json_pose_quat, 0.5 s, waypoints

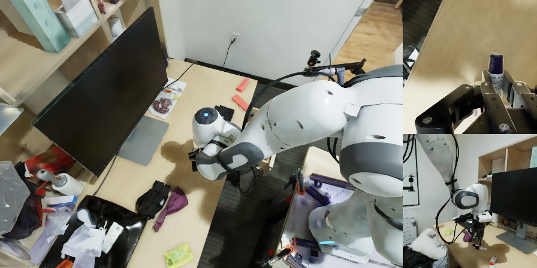R 524 -10 62, 0 0 -100, 81 59 0, 18. Camera 365 322 921, 24 -45 -86, -88 -47 0
{"arm": {"position": [0.524, -0.010, 0.062], "rotation": [0.003, -0.452, -0.892, -0.001], "gripper": 0.018}}

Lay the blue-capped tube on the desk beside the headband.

{"arm": {"position": [0.468, 0.043, 0.053], "rotation": [0.000, 0.054, -0.999, 0.001], "gripper": 0.000}}
